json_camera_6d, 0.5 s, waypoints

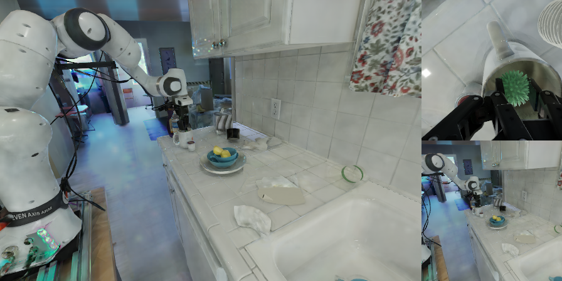R -148 -44 1055, 8 93 36, 18 -37 91, 31. Camera 439, -7 -92 -39
{"arm": {"position": [-0.148, -0.044, 1.055], "rotation": [-0.980, 0.011, 0.199, 0.180, -0.374, 0.910], "gripper": 0.031}}

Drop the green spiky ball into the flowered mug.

{"arm": {"position": [-0.146, -0.042, 1.062], "rotation": [-0.980, -0.012, 0.199, 0.188, -0.388, 0.902], "gripper": 0.000}}
